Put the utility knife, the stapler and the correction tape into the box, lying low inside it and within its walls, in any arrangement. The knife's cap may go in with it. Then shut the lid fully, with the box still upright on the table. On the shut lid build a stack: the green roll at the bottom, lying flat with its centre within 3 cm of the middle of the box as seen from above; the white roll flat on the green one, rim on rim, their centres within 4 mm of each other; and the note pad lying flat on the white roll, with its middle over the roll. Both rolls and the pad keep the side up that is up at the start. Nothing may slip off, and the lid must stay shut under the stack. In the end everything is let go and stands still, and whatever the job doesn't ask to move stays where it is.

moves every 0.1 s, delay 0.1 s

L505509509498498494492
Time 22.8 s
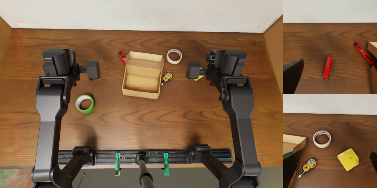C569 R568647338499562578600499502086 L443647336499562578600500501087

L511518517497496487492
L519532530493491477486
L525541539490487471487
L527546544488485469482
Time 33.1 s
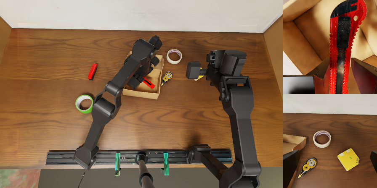C569 R568647338499562578600499502086 L507692339501600500562499578022

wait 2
L501514502
L502529503
L502545503
L502552502
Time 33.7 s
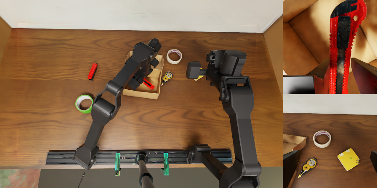C569 R568647338499562578600499502086 L507699340501600500562499578022

L500543501
L500530500
L500514500500500500514
L500505501500500500510
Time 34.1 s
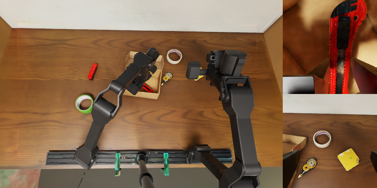C569 R568647338499562578600499502086 L507714340501600500562499578022

L500500501500500500509
hold
hold
hold
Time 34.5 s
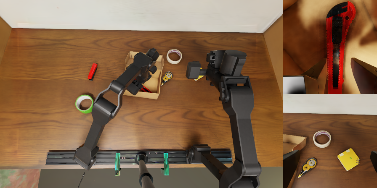C569 R568647338499562578600499502086 L507714340501600500562499578030

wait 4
R497511504494503506500 L500487499
R495522509489507513500 L499472499
R491540515479514523492 L497452500500502500500
R488552520472519529492 L493441501501503500500
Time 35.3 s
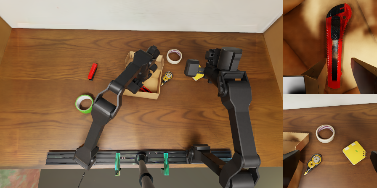C569 R566653341496570571599511494083 L507707340501600500562499578030

R487559522467525530494 L473447508502513500500
R487559522466528528500 L453461514502522500500
R486559522464531524492 L439479520502527500500
R486560522463533522500 L434490521502526500500
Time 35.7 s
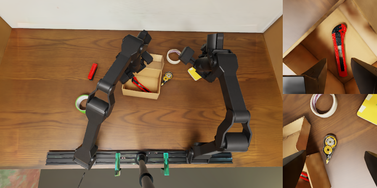C569 R561676350483591537579535449072 L494689344502600502577497563030

R486558522462535518492 L433497522503526501506
R487556521462535514500 L433499523503526501506
R490541516471526509500 L433504523503527502505
R493528511480518505500 L434508523503529502500
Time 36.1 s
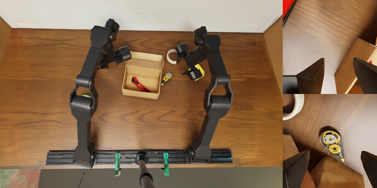C569 R556699358470595498538510408063 L467687353503600505595496532036

R497512506491508502500 L437518522503531503500
R499504501497503501500 L441525522504532504500
L458527515502526503500
L474524510501519502500
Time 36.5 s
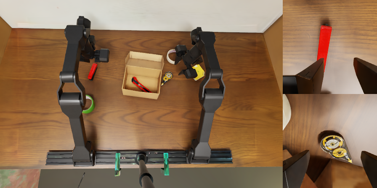C569 R555705360467594490526499404063 L442695362502600508599498490037

L490514504501509501500
L497505501501503500500
hold
hold
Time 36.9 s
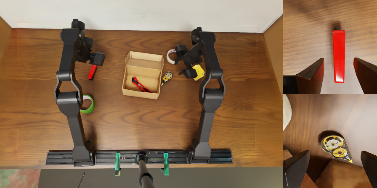C569 R555705360466594490526499404063 L438700363503600509598500478037

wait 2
R494510499500497500500
R489520498500495499500
R484529498500494500500
R483533498500495500500
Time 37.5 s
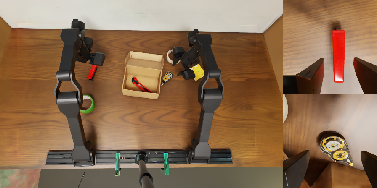C569 R552710359467594489530499405063 L438700363503600509598499478037

R487527498
R492520499
R496509500
R499503500
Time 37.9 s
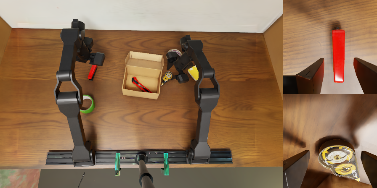C569 R548719359468594488534499406063 L438700363503600509598499478037

hold
hold
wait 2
R499500500500500500460
R499500500500500500460
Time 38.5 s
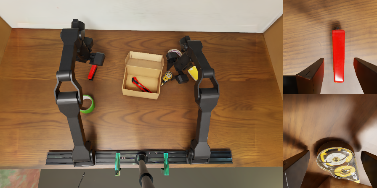C569 R548720358468594487534499406056 L438700363503600509598499478037

R500500500500500500460
R500500500500500500460
R500485500500500500460
R500470499500499500460
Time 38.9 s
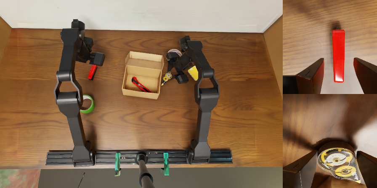C569 R548719359468594488534499406043 L438700363503600509598499478037

R501447499504493498490
R501433499508488496490
R500425500517483494490
R500426500524481493490
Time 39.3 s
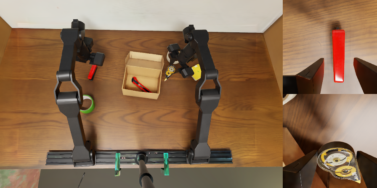C569 R548697358472596492544505410043 L438700363503600509598499478037

R492428498528477492490
R486428495529475491490
R464465486517470489490
R446502480505466487490
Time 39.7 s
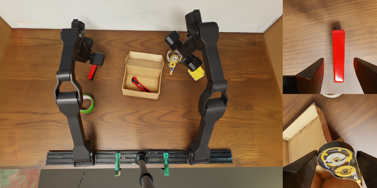C569 R543669357481596519572527436043 L438700363503600509598499478037

R440532477495465485490
R445542478493466485490
R461535484494475488490
R472526489496482491490
